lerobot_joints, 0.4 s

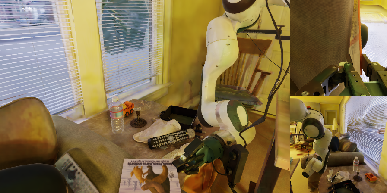R joints -11 79 25 -122 117 106 -120, 357 404 140, 42 91 0, -4 2 100, 22. Camera 203 788 544, 52 -75 -40, -83 -56 -1
{"j1.pos": -11.0, "j2.pos": 79.3, "j3.pos": 25.0, "j4.pos": -122.4, "j5.pos": 117.2, "j6.pos": 105.6, "j7.pos": -120.0, "grip.pos": 26}

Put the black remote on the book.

{"j1.pos": -12.2, "j2.pos": 66.7, "j3.pos": 20.8, "j4.pos": -130.4, "j5.pos": 113.4, "j6.pos": 111.8, "j7.pos": -118.7, "grip.pos": 25}
